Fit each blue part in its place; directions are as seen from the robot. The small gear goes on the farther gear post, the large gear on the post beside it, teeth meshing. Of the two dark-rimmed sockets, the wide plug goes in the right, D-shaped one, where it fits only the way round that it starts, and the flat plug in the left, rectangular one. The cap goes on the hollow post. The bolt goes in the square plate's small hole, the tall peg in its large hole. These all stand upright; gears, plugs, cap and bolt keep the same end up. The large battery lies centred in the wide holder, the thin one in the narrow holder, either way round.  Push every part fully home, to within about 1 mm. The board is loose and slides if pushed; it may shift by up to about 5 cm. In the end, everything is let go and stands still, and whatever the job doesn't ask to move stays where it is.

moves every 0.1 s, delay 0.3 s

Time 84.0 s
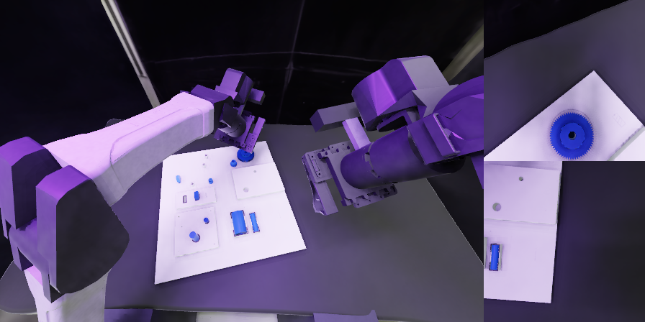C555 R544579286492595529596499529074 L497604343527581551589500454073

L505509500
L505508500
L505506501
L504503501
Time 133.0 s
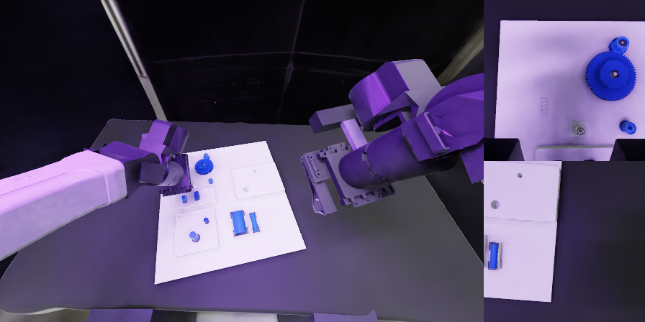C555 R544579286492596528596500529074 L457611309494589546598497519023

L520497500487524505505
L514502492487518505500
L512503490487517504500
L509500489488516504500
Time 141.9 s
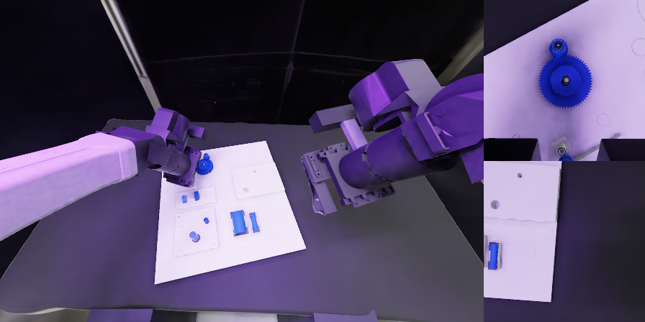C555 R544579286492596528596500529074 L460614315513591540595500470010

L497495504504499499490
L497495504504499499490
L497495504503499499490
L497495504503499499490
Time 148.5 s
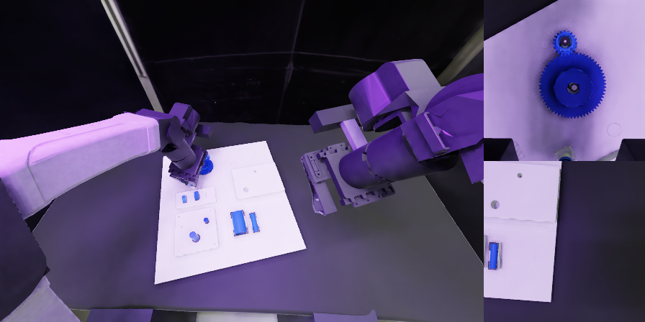C555 R544579286492596528596500529074 L459618316506598520596499473026

L502464507505500499500
L504462501504500499500
L507458496504500499500
L515453486505498499513
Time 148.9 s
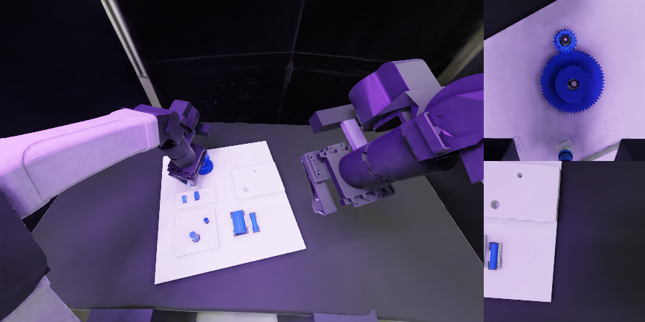C555 R544579286492596528596500529074 L459615316506598519596499473026

L522447478506495499513
L529441471508492499534
L532438469509490498524
L530440467509487498523
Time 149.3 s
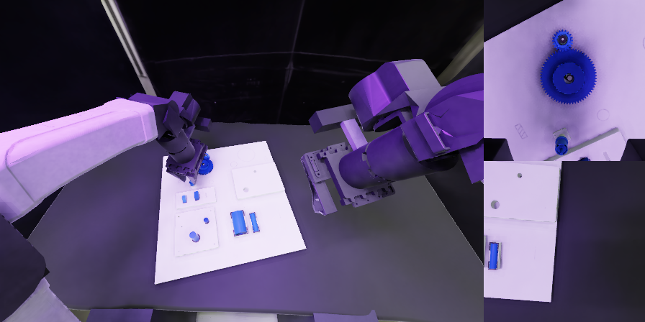C555 R544579286492596528596500529074 L462608312505598517597499475041

L529443466508486498506
L525447468507485499505
L523450469507485499500
L515457475507484498500
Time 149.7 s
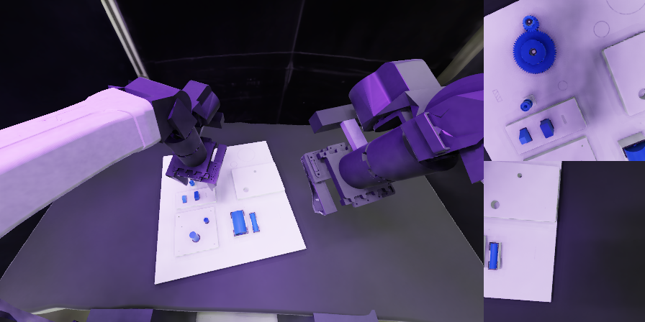C555 R544579286492596528596500529074 L474595302504598521598500482073

L509463480507484498500
L501471488507488498500
L498476495507492498500
L496479499507495498500
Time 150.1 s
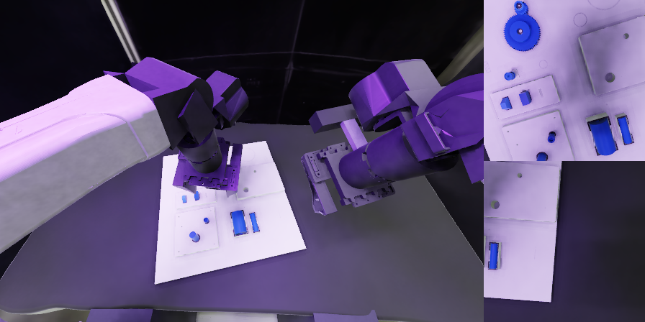C555 R544579286492596528596500529074 L482586293500597523600501493073

L497479500507497497500
L498479501507499497500
L498479502507500496500
L499481502507500496500
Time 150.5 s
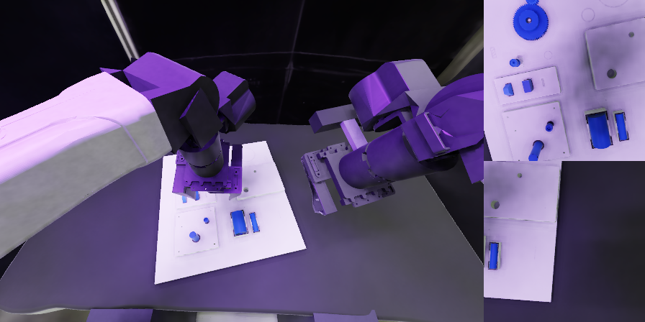C555 R544579286492596528596500529074 L482585292497597523600503500073

L499487501505500497500
L501495501
L501501502
L502504502
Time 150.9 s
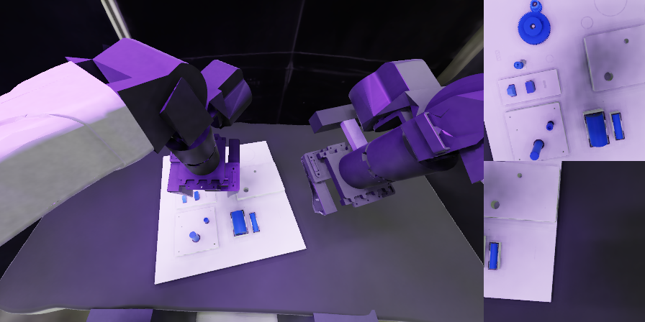C555 R544579286492596528596500529074 L481580291500596529600500501073

L502504502
L502504502
L502504502
L501504502
L501504501
L501503501
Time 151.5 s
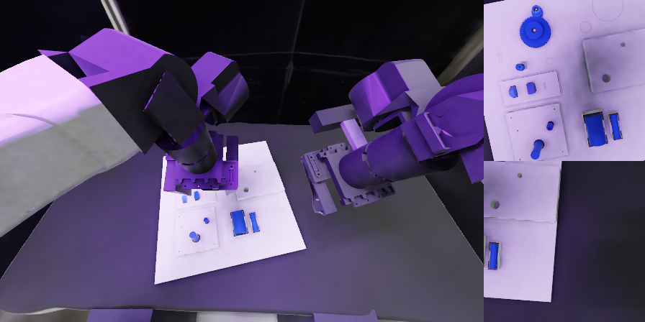C555 R544579286492596528596500529074 L481579292501595530600499501073

L501503500
hold
hold
hold
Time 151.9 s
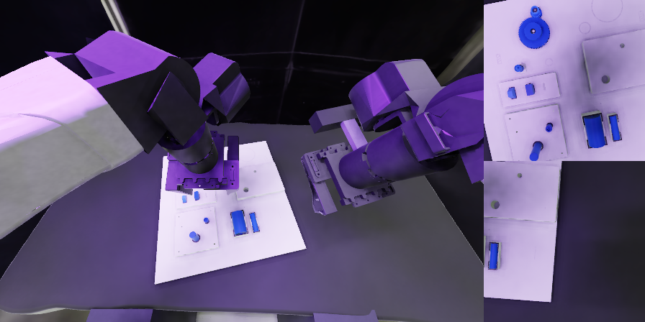C555 R544579286492596528596500529074 L482580292500596530600499501073

hold
hold
hold
hold
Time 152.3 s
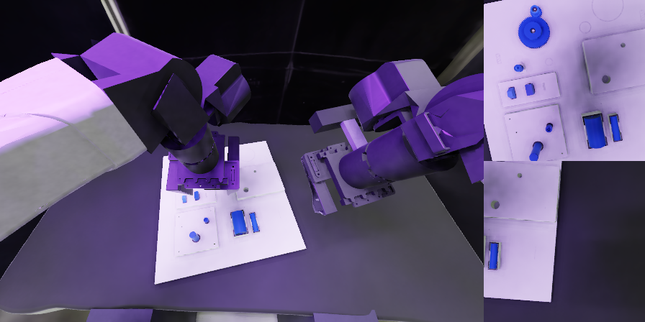C555 R544579286492596528596500529074 L482580292500596530600499501073

hold
hold
hold
hold
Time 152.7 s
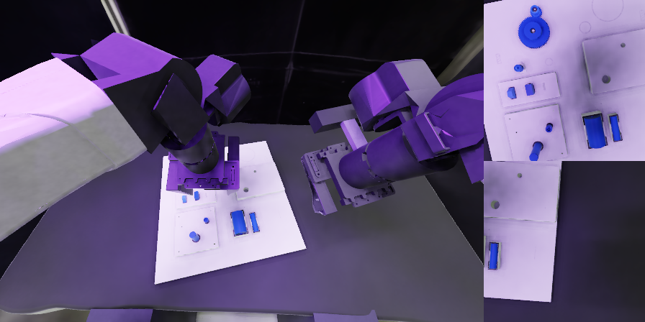C555 R544579286492596528596500529074 L482580292500596530600499501073

hold
hold
hold
hold
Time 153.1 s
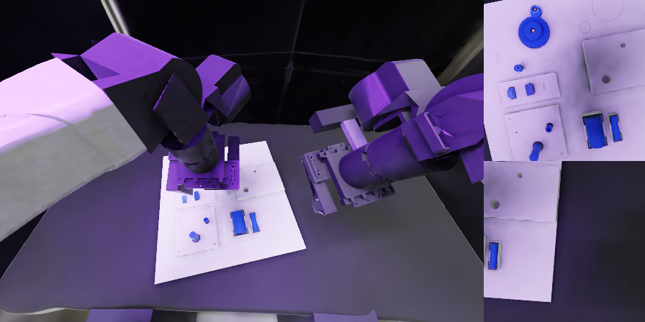C555 R544579286492596528596500529074 L482580292500596530600499501073

done
